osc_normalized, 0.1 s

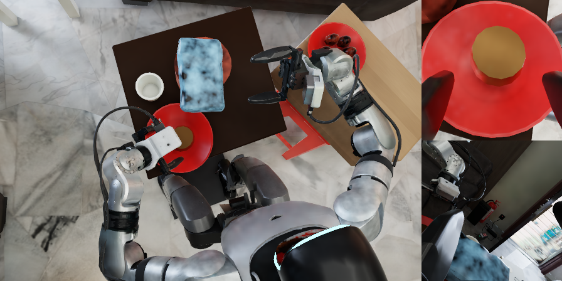R 302 -64 1028, 11 99 9, 70 -14 70, 78. L 256 118 824, 12 -63 -76, -98 -19 1, 78. Camera 206 142 1615, 3 -15 -99, -34 -93 13

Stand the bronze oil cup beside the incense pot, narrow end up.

[0.000, 0.000, 0.000, 0.000, 0.000, 0.000, -1.00, 0.002, -0.031, -0.029, 0.000, 0.000, 0.000, -1.00]
